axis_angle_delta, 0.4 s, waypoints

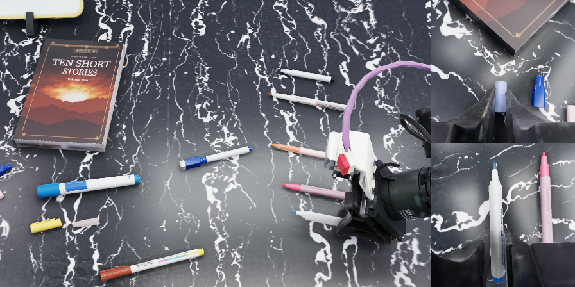R 182 -184 35, 17 72 -67, 97 -24 -1, 12. L 312 340 30, 54 -70 -48, -78 -62 3, 10. Camera -117 -2 701, 54 -2 -84, -2 -100 1

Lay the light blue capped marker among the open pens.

right position: 0.4 0.2 -2.6; rotation: 0.93 0.18 0.33 1.2; gripper: 2.6
left position: 0.1 -0.6 -1.8; rotation: -0.65 -0.64 -0.42 3.4; gripper: 2.6
